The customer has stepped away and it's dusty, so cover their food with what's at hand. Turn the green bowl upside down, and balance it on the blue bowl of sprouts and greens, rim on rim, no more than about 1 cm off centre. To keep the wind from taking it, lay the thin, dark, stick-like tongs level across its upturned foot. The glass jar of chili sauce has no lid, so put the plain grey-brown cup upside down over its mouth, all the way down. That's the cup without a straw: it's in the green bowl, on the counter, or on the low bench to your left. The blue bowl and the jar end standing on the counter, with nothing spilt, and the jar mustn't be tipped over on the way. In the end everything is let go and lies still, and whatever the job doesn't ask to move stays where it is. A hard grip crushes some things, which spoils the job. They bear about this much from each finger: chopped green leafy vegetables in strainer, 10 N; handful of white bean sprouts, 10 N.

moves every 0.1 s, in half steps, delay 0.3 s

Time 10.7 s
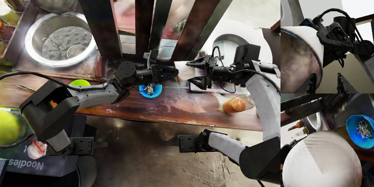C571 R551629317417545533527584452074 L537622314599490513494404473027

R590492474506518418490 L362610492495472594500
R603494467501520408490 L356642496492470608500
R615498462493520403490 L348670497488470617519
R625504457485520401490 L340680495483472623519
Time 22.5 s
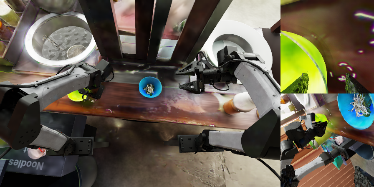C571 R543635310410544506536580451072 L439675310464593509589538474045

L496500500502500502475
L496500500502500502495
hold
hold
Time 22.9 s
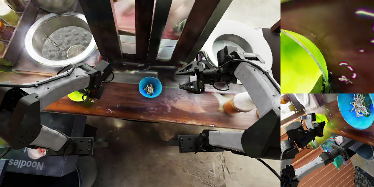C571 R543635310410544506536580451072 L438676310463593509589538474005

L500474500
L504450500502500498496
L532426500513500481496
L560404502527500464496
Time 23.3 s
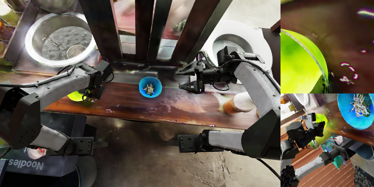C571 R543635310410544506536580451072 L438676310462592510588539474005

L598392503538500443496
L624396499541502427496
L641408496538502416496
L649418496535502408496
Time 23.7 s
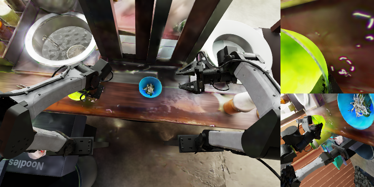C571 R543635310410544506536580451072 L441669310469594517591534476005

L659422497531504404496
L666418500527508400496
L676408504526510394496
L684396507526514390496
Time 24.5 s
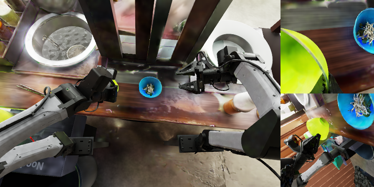C571 R543635310410544506536580451072 L479652307539582543592471473005

L677380498508518382496
L663378493506518382496
L629378493507516394496
L599376491509514406496
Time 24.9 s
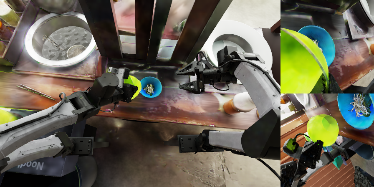C571 R543635310410544506536580451072 L502647307571555543570436468005

L563384486511512431496
L539394485512512447496
L525404486513512461496
L519420487512510469496
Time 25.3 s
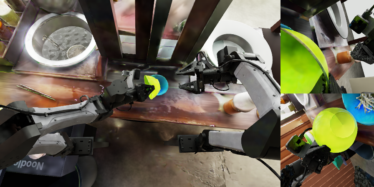C571 R543635310410544506536580451072 L519645308586529542543415469005

L517434485510512475496
L517440485510512479496
L515448487509510481496
L511456491507506484496
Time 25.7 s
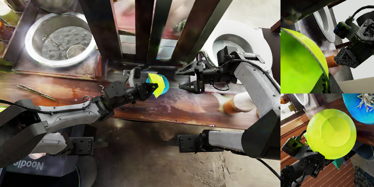C571 R543635310410544506536580451072 L521639308589518542533411468005

L508466495507504488496
L504476498504502494496
L502484502
L502488504
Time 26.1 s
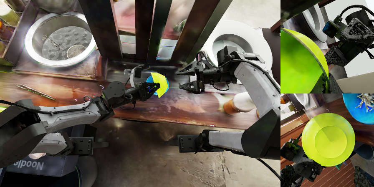C571 R543635310410544506536580451072 L523635306592511539526410464005

L502490504
L502490504
L502490504
L500494504
L498498502
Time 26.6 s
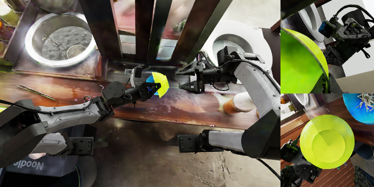C571 R543635310410544506536580452072 L523633306592509538524410463005

hold
hold
R478512504500498502500
R455524509500496504500
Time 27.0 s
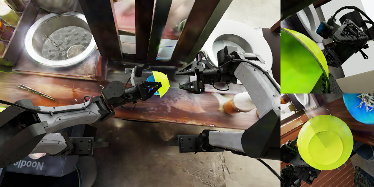C571 R543635310410544506536580452072 L524632306592508538523410463005

R443528510
R443524518
R464508524502504504500
R482496525504506504500
R494494522502506504500
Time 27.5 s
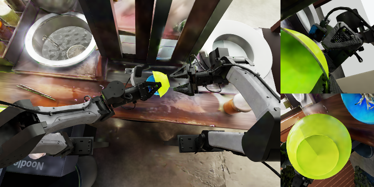C571 R536640309410544502538579452072 L524632306592508538523410463005

R497494514
R495496508
R496496506
R496496504
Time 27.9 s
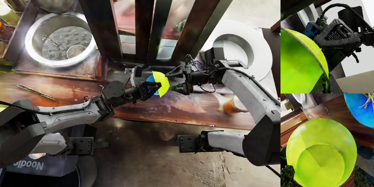C571 R533641310410544503537579451072 L524632306592509538524410463005

R498496502
R498496500502498502460
R498498500502498500460
R498498500500498500460
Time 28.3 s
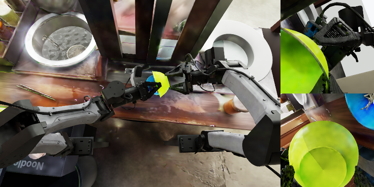C571 R533640311410543504535580451072 L524632306592509538524410463005

R498498498500498500460
R498498498500498500460
hold
hold
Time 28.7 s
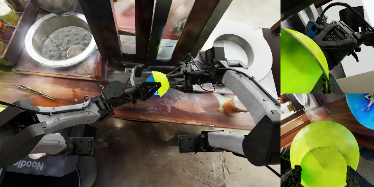C571 R533640312410542505535580451054 L524632306592509538524410463005

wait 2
L500498500500500498524
L500498500500500498524
L500498500500500498517
R504498504
R504498504
R504500504
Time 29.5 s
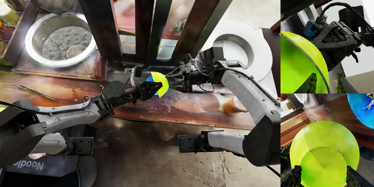C571 R532640311410542504536580453054 L524632306592509538524410463027

R504500504 L477504490
L453502481
R512502507501502492490 L423508479491496509500
R521504510503504482490 L405512485485492517500
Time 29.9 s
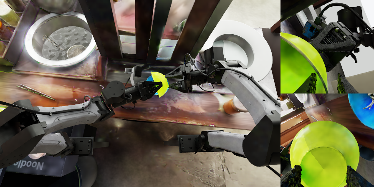C571 R532640311409542503536581453054 L524631306592508538523410462027

R523508510511506459490 L378540499472482532500
R522518508517508435490 L355580506457474547500
R520520499520510415490 L341620511446466556500
R518516497521510405490 L335644510437462562500
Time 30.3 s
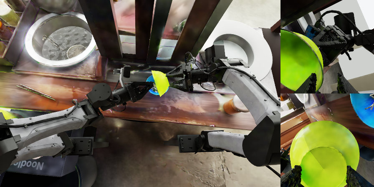C571 R533638312410544504537580453054 L511625304590506543524411462027

R526520498521512401490 L333660506433458561500
R534528500519516397490 L327660502433452561500
R536536497521514395490 L324644496436448558521
R536536497525510396490 L320624491440446556521
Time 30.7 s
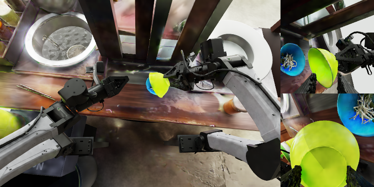C571 R531638311430570509563568463054 L487628310577525559543412481027

R528548498529508398490 L314604489442442554511
R522564500531506400490 L314580487446440552500
R522566504530506418490 L315566481446440550500
R523556512531508434490 L315564475444442550500
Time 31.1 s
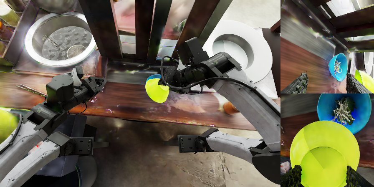C571 R528640305465592514588538473054 L459644313549556567561423519047

R530530524527512456490 L314564471440442550500
R536518527522514469490 L316564465436442548500
R534512526518512477490 L318562461435446546500
R531510520516510479490 L319560457435448544500
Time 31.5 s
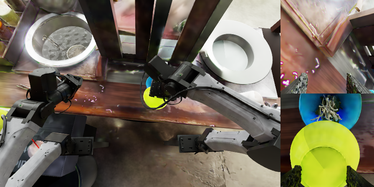C571 R525649301495598521598509481054 L430649315512575565562443554047

R529512518513508481490 L329562456437452540500
R527512518513506481490 L339566455439456536500
R525512516511504483490 L383564460450472527500
R521510512509504487490 L418556470465484520500
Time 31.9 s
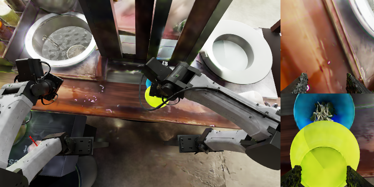C571 R526649302500597524597506478054 L401658313479589541547472584047

R515506509507502490490 L455532481479494513500
R507500509506502494490 L475518484485498509500
R502498506 L487514481486498505500
L492516475484498503500
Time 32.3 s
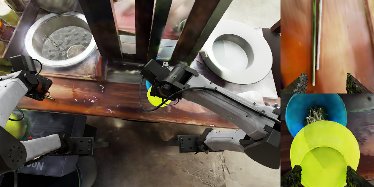C571 R528650303506596527597500476054 L384667310464591519535494594047

L494516474482498503500
L494518472482498503500
L496516474482498501500
L500512478486498499500
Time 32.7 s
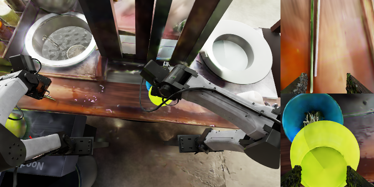C571 R529650304509595529597498476054 L382667311462590521535494593047

L501508482490500499500
L503502490
L502498496
hold
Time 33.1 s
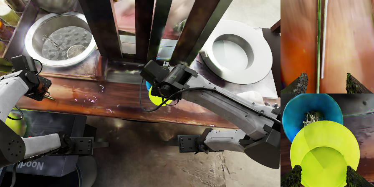C571 R529650304509595529597498475054 L381669309461591515534499594047

hold
hold
L500498504
L500498504
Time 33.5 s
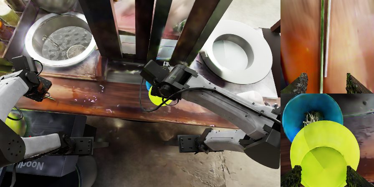C571 R529650304509595529597498475054 L381669308461591513535501594047

L500498504
hold
R494500522 L490520503
R491502543 L480542503
R485500565 L474560504
R480492583 L476574504
R477494577504496506490 L485564507
R477500565504494504490 L489548511
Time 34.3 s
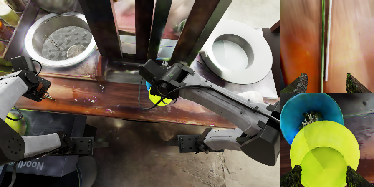C571 R529652306511595528597496475054 L379671308460591513534502594047

R483510541502492504490 L493534512506502498500
R486516529502494504490 L497530508504502496500
R491514519502494506490 L502530502
R493514514502496506490 L504532500
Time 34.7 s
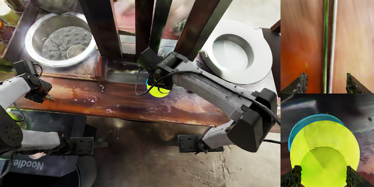C571 R527654316512595528596495474054 L376678309460591511534503594047

R497514508 L506528498
R500512504 L508526497
R500508504 L508524497
R500506504 L510524495502502494500
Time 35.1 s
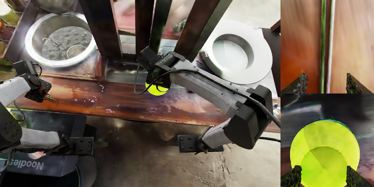C571 R526655319511595530597497475054 L374680310459590512534503594047

R502508502 L510524495500502494500
R502508502 L510520495
R502506502 L506510500
R500504500 L504506500
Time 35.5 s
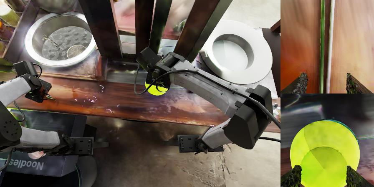C571 R525656319510595530597498475054 L374681310459591513534502594047

L504504498
L504504496
L504504496
L504504496
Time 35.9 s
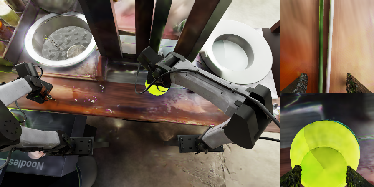C571 R526657320509595529597498476054 L375682310461591514535501594047

R502500500500500500515 L504504494498500498460
R502500500500500500515 L502504494498500498460
R502500500500500500514 L502504494498500498472
L504504496498500498488
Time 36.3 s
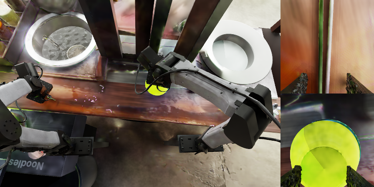C571 R526657319509595529597498476054 L375682310460591514535501594038

L504504496498500498489
L504504496498500498489
R498478494 L504478496
R497456486 L506454496
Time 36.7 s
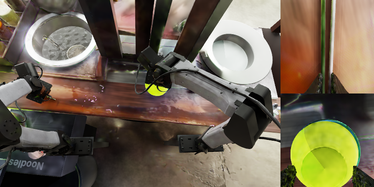C571 R526657319509595529597498476068 L375682310460591514535501594012

R504426474504498504500 L528424502496512498490
R513400463505496508500 L550396506494522496490
R542378439507496513500 L587376514496544498490
R564362418509494517500 L617370522498562500490
R585374408509494515500 L641382514498576502490
R599402399503494510500 L652394503496582502490
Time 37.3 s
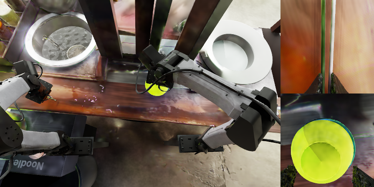C571 R527651318508595529597499476068 L380677309465593512541503591012

R593444410500494504500 L653408493498586502490
R573468427496494500500 L649414490500588502490
R544486449496494498500 L647418490504590502490
R524492470496496498500 L647420492508590501490
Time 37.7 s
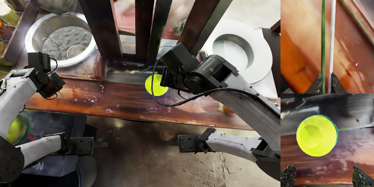C571 R538632307497592538597512479068 L404663312475594523574504567012

R514496479 L649420494510590499490
R511494483 L653420497512590497490
R509494485 L658420499514588495490
R509494485 L664426502514586495490
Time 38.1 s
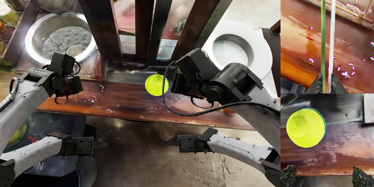C571 R544630301496593537597512481068 L430656310489595528597504523012

R509494487 L670438506512582495490
R507494490 L674444510511578493490
R502496494 L677450517513572491490
L681454523515566487490
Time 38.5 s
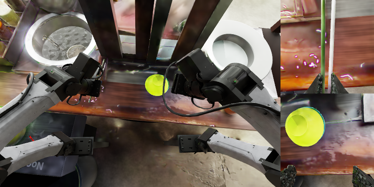C571 R544629300496593537597511481068 L456649308505595531597503475012

L686464531515560485490
L690472537517556481490
L681482543517548481490
L667488544518542479490
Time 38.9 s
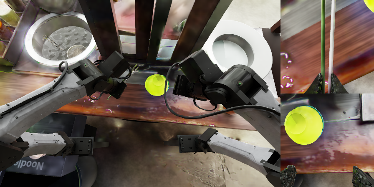C571 R545629299496593537597511481068 L483649308516596525580502441012

L626490537515530481490
L592490531515520481490
L557492520513512483490
L543500513511508487490
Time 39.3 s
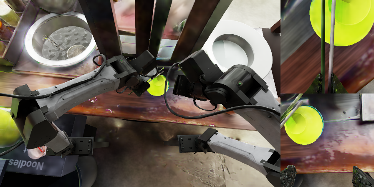C571 R545629299496593537597511481068 L507654312523595520564501423012

L533498508509506489490
L528494504507504490490
L524492502507504492490
L522492500504504494490
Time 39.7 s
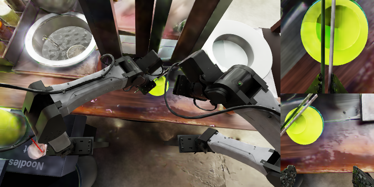C571 R545629299496593537597511481068 L513656315529593522561500420012

L520492499504504494490
L520492499504504494490
L518490499504504494490
L514490501504502496490
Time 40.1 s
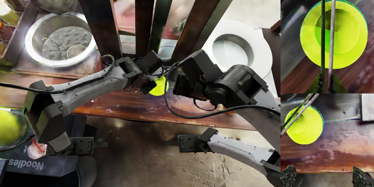C571 R545629299496593537597511481068 L514657316530593523560500420012

L508490503
L506490506
L503490508
L504492506
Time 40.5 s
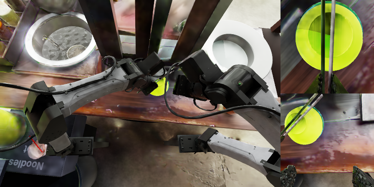C571 R545629299496593537597511481068 L515657315531592523559500419012

L502492506
L502492506
L502492504
L500492504
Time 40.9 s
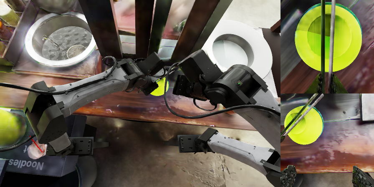C571 R545629299496593536598511481068 L516657315532592523559500419012

L500494504
L500494504
L502494504
L502494504
L502494504
L502494504
L500496502
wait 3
L498498500500500500525
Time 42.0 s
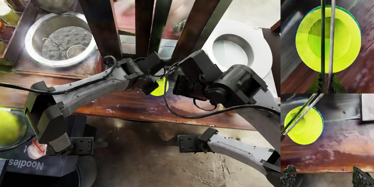C571 R545629299496593536598511481068 L516656315532592524559500419012

L500498500500500500525
L500500500500500500519
hold
hold
hold
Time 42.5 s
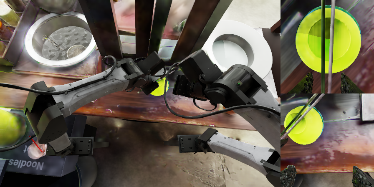C571 R545629299496593536598511481068 L516656315532592524559500419035

L488478493
L481456487
L468430476
L454410467
L429392451
L412386438
L410412436
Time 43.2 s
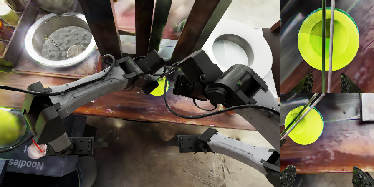C571 R545629299496593537598511481068 L515652315533591524559500419035

L418442438493500508500
L441480456491500509500
L458508469491500511500
L469518478491500511500
